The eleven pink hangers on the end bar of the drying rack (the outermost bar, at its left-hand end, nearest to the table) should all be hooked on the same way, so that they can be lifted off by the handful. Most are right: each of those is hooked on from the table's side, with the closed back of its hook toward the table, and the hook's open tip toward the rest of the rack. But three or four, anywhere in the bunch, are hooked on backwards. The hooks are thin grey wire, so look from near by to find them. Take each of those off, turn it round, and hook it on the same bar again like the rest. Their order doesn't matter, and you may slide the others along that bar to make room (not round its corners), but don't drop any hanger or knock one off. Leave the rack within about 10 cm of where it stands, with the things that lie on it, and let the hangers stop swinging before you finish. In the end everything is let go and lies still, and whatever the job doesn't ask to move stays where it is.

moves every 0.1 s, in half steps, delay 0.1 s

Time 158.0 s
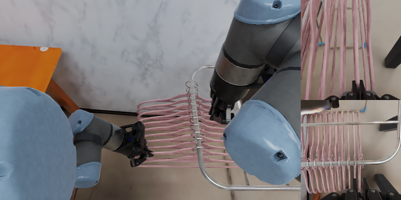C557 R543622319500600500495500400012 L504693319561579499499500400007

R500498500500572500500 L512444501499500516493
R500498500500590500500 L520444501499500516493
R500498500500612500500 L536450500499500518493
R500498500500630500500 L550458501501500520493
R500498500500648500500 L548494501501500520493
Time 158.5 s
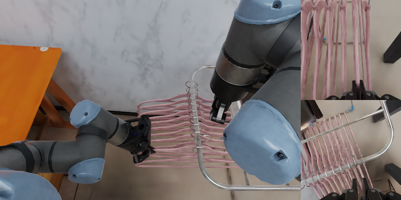C557 R543622318500600500453500412012 L507685319554584499498499400007

R500498502500660500500 L542526501501500518493
R500498502500666500500 L516556501501500514493
R498498502500670500500 L490576501501500510493
R498498500500672500500 L460576501500500506493
R498498500500674500500 L436574500
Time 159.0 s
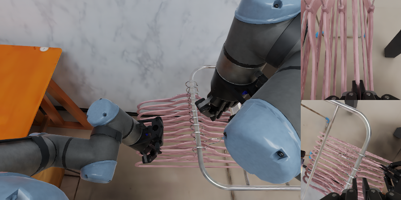C557 R543622318500600499405500469012 L510689319548588499498500400007

R498498500500674500514 L414554502
R500498500500676500514 L400536501
R500498500500676500514 L386508502
R500498500500676500514 L376486500
R488498505500666500505 L364460501500500496493
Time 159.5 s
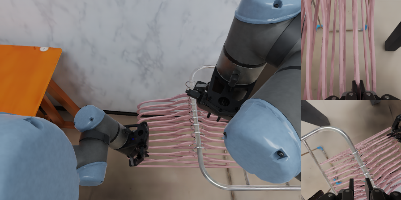C557 R543622318500600500421500562026 L496696319547588499498500400007

R479496509500658500500 L356442502500500494493
R438494528500638500500 L342424501499500488493
R397492547500618500500 L332410499499500484493
R358490566500588500500 L324400502501500480493
R331488578500564500500 L318394500501500478493
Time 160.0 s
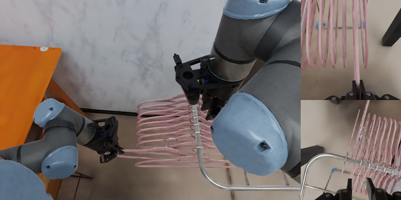C557 R535621322500600500484500599026 L472686320551586498498499400007

R313488585500540500500 L316390500500500476493
R304486589500524500500 L312388501500500476493
R300488590500512500500 L320396530501500478493
R298488590500506500500 L330406560501498480493
R298488590 L361430608501498486493
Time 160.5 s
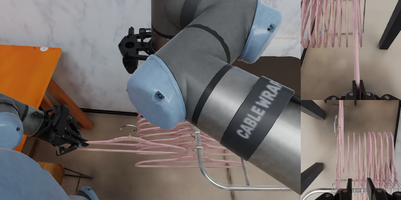C557 R507619335500600499501501600026 L445670322561579498498500400007

R296488590 L388452646499500490493
R309490585 L415472662500500494493
R323490580 L435486669
R358494564 L455494641
R389494550 L469498612
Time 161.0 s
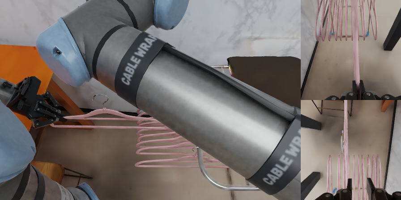C557 R478618348500600499501501600026 L430664344564576499498500400007

R428496531 L481500575
R457498519 L489500545
R477498510 L494502524
R488500505 L497502512
R494500502 L498502506
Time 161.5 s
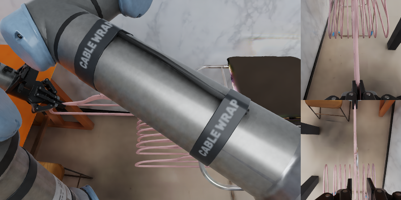C557 R470617352500600499501501600026 L428664352565576499498500400007

L500500504
hold
hold
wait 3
R504516500
R506532502
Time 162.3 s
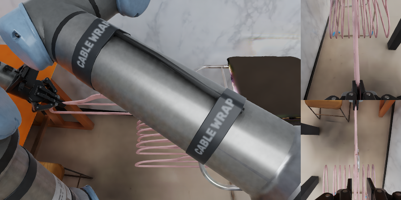C557 R469618352500600499501501600026 L428664353565576499498500400007

R506552502
R508568503
R508574503
R506574504
R504566502
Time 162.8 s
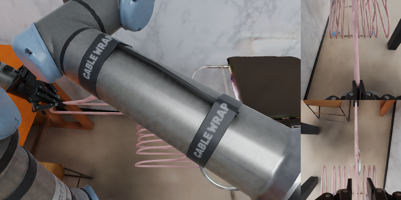C557 R470626352500600499501501600026 L428664353565576499498500400007

R502558502
R502540502
R500528502
R500516502500500500474
R500510502500500500474
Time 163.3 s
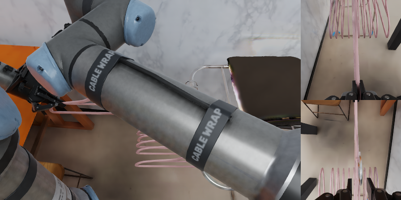C557 R470633352500600499501501600026 L428664353565576499498500400007

R500506502500500500474
hold
R500502502500500500484
R500502500500500500493
R500500500500500500493
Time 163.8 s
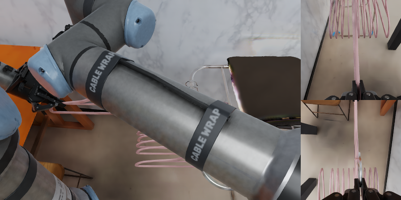C557 R470634353500600499501501600006 L428664353565576499498500400007

R500500500500500500493 L500500500500500500540
L500500500500500500540
L488488501500500500540
L478476501500500500540
L456450501500500500540
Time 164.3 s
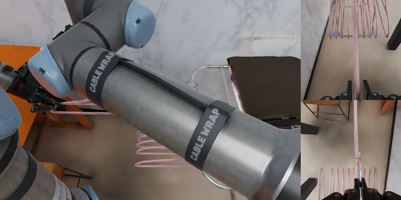C557 R470634353500600499501501600006 L427664353565576498498499400036

L436430502500500500540
R500498500500492500493 L408416502500500500540
R500498500500484500493 L384410502500500500540
R500498500500464500493 L376424502500500500529
R500498500500448500493 L374440500500500500514
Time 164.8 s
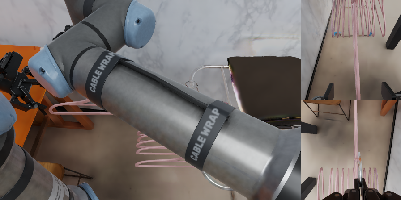C557 R470634353500600499497501600006 L415653353565576499498499400085

R500498500500424500493 L394458501
R500500500500406500493 L416472500
R500500500500382500493 L444484500
R500500500502362500493 L466492500
R500500500500346500493 L482496501
